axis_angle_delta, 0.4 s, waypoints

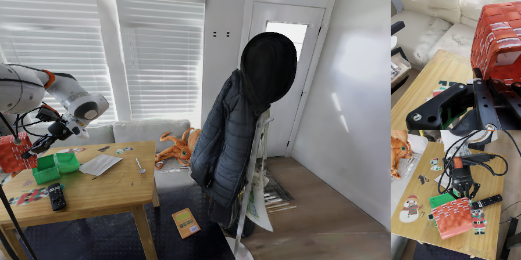R 509 219 147, -55 66 -51, 78 63 -2, 3. Camera 15 -434 478, 92 2 -39, 3 -100 1

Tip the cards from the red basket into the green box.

position: 2.6 -1.3 -0.9; rotation: 0.74 0.67 0.09 17.4; gripper: 0.0
